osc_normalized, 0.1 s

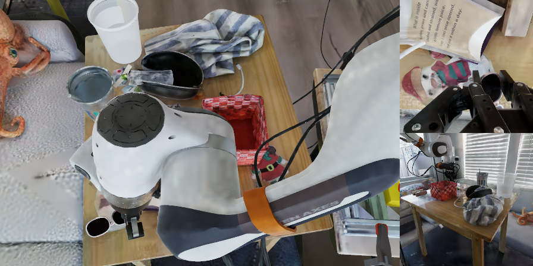R 603 285 36, 19 8 -98, -30 95 2, 30. Camera 452 415 660, 3 -45 -89, -100 -5 -1

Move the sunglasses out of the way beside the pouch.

[0.000, -0.001, -0.017, 0.000, 0.000, 0.000, 1.00]
